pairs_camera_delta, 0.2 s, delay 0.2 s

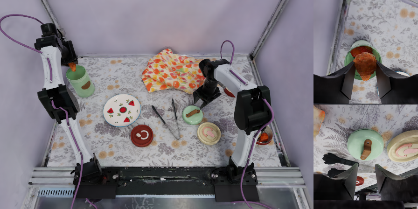R 214 -3 978, 1 52 85, 62 67 -41, 40. L -429 -213 987, -9 -8 99, 96 -28 6, 40. Camera 937, -2 -52 -86

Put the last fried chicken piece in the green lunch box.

R: position x=+4 y=+9 z=+15 rotation rx=+0.1 ry=+3.7 rz=+6.0 grip=+1 | L: position x=+0 y=+20 z=+26 rotation rx=-4.1 ry=-0.2 rz=+0.2 grip=-40
